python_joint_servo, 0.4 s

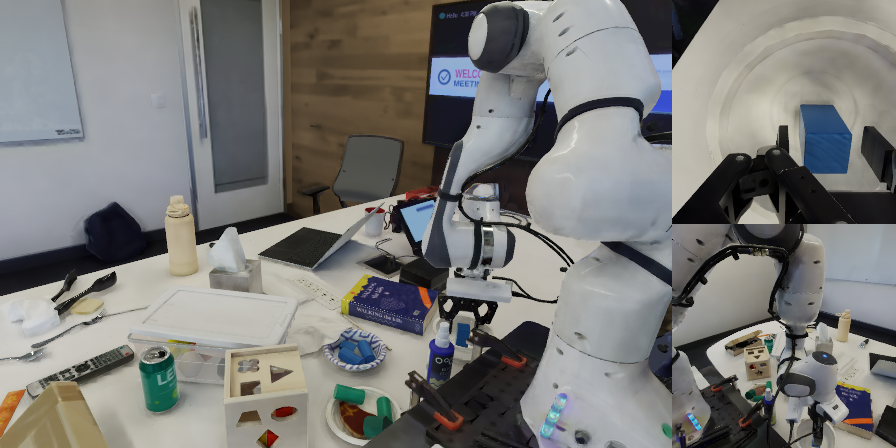R joints -36 41 -1 -141 12 183 5, 321 -273 56, -2 0 -100, 82 58 -1, 56. Camera -98 571 648, 68 -65 -34, -68 -73 3
arm.servo_j([-0.634, 0.721, -0.017, -2.463, 0.217, 3.198, 0.080])
arm.gripper.move(0.056)

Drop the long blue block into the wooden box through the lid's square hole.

arm.servo_j([-0.661, 0.733, -0.002, -2.454, 0.212, 3.202, 0.072])
arm.gripper.move(0.052)
